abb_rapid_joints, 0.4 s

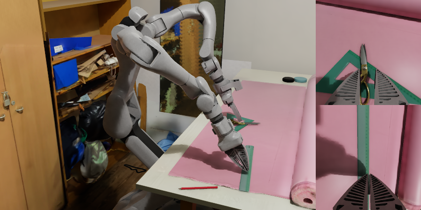R joints 47 -69 -152 -120 26 -39 8, 423 -339 37, 54 0 -84, 84 -4 53, 2. L joints -48 35 153 -131 -152 -26 48, 372 187 53, 48 10 -87, 16 -99 -2, 41. Base. Camera 392 -1767 820, -22 91 -34, 97 24 0
T_ROB_R: MoveAbsJ [47.1,-69.0,-151.7,-120.5,26.3,-38.7,8.0], vmax, fine, tool0;
T_ROB_R: g_MoveTo 1.9;
T_ROB_L: MoveAbsJ [-48.1,35.2,152.7,-130.9,-151.7,-25.9,48.5], vmax, fine, tool0;
T_ROB_L: g_MoveTo 40.9;
Set_base [0.0,0.0,0.0];

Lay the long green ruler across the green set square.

T_ROB_R: MoveAbsJ [43.5,-67.5,-150.3,-118.4,27.1,-37.7,6.1], vmax, fine, tool0;
T_ROB_R: g_MoveTo 2.9;
T_ROB_L: MoveAbsJ [-57.3,31.4,149.8,-127.9,-153.7,0.1,42.3], vmax, fine, tool0;
T_ROB_L: g_MoveTo 42.2;
Set_base [-0.1,-0.1,0.0];
